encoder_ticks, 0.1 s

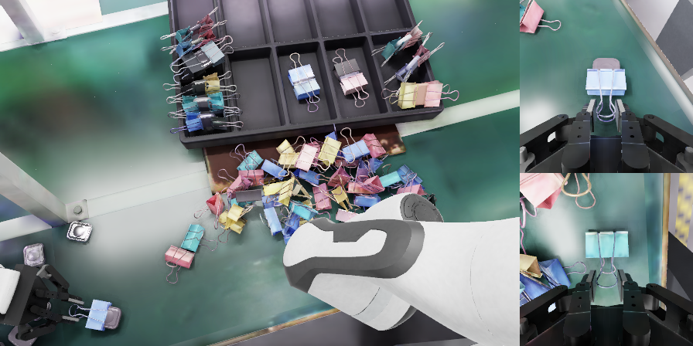R joints 53 6 -5 -158 90 170 16, 284 -56 54, 6 31 -95, -98 20 0, 25. L joints -70 -67 107 -139 50 111 61, 334 407 44, -26 -50 -83, -91 42 3, 22. Camera 158 89 936, 36 -10 -93, -27 -96 0
2649,2113,1997,250,3068,3986,2234,25,1256,1286,3270,468,2611,3316,2746,22

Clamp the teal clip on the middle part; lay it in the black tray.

2645,2025,1990,195,2856,3983,2439,0,1256,1286,3270,468,2611,3316,2746,0
